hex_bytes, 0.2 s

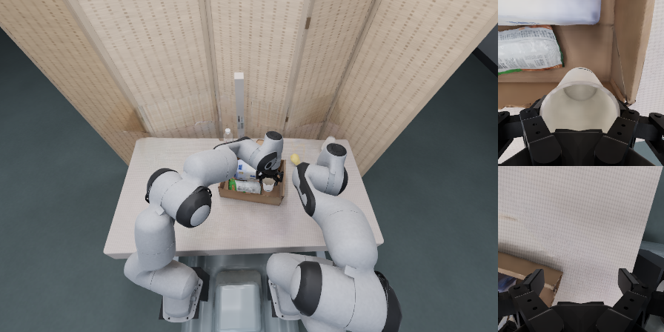R 309 935 459, 0 100 0, 21 0 -98, 85. L 114 1024 552, 0 99 -15, 99 -3 -16, 65. Camera 1197, 1 84 54, 100 -1 0

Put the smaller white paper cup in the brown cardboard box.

80080080080080080000082C80193F80B7F08003C9
